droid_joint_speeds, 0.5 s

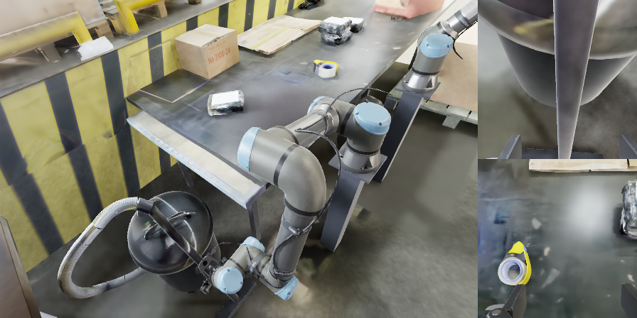R joints -73 -54 -110 -78 83 15, 372 -388 428, 50 1 -87, 1 -100 -1, 88. L joints 3 -163 -87 -22 58 87, 242 980 -302, 55 -1 -83, 9 -99 7, 87. Camera -184 1078 753, 54 -44 -72, -72 -69 -12

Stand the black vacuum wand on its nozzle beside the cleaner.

done
